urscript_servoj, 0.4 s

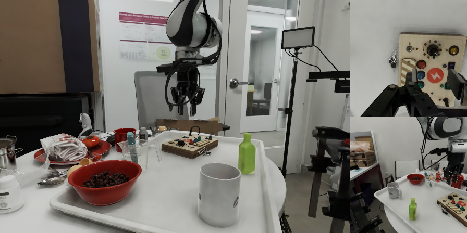R joints 5 38 -23 -108 23 141 72, 602 -185 160, 0 2 -100, 97 -23 -1, 42. Camera 337 519 276, 40 -90 -17, -91 -41 0
servoj([0.0874, 0.6719, -0.4064, -1.8766, 0.4019, 2.4678, 1.2493])
rq_move(127)

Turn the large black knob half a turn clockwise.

servoj([0.1055, 0.6447, -0.4188, -1.9126, 0.3743, 2.4783, 1.2827])
rq_move(129)
